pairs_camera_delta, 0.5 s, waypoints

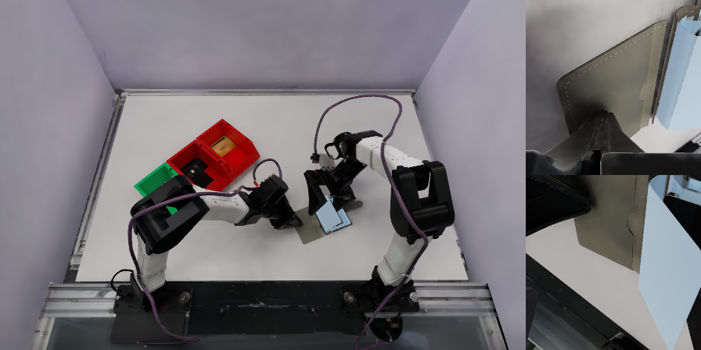R 174 99 962, -48 61 63, 80 1 60, 86. L 108 141 1003, 62 16 77, 68 -59 -43, 0. Camera 948, 0 -51 -86

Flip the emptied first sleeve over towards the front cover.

R: position x=-15 y=-6 z=-18 rotation rx=-0.4 ry=-2.7 rz=+0.4 grip=+1 | L: position x=-3 y=+7 z=+4 rotation rx=-0.8 ry=-1.0 rz=+0.9 grip=+1
